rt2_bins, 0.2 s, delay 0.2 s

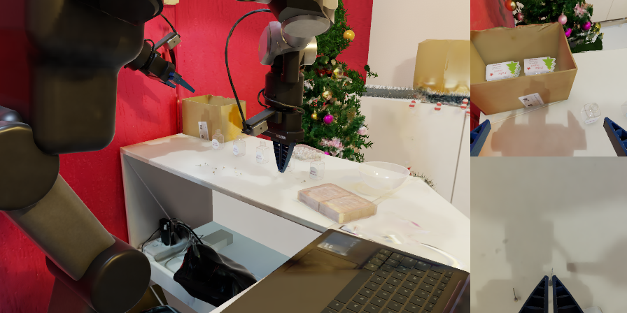R 413 -185 36, -1 0 -100, 18 98 0, 4. L 441 214 184, 81 -13 -58, -16 -99 0, 101. Camera -386 -770 383, 70 65 -31, 68 -73 0

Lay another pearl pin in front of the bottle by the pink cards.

0 134 115 119 128 128 154 255 128 128 128 128 128 128 0
